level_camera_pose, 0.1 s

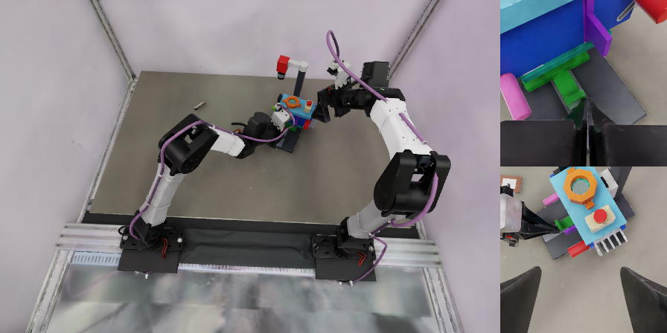R 254 656 589, -52 61 60, 79 8 61, 86. L 142 829 606, 75 36 56, 60 0 -80, 0. Camera 869, 1 87 49, 100 -2 0
R564664397448561560579508561086 L536707401575536556560500420000

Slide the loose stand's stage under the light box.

R565663395452562562582507556086 L535706399574536556560500420040
